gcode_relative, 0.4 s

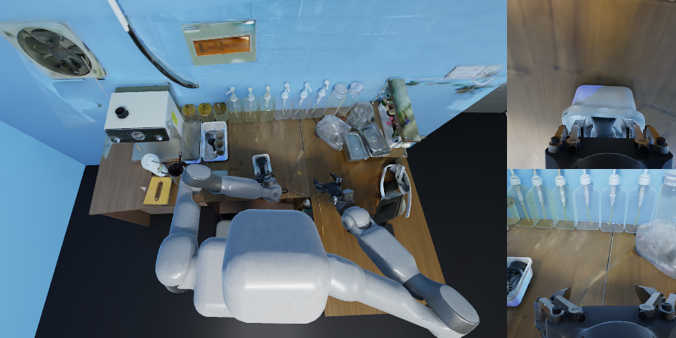R 416 -340 213, 79 21 -58, 25 -97 0, 89. L 491 -54 42, 59 8 -80, -20 98 -5, 48. Camera 44 -6 1276, 35 1 -94, 1 -100 0

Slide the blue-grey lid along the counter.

T2 G91 G1 X0.7 Y-0.6 Z0.3 A0.2 B0.1 C0.2 S63.4
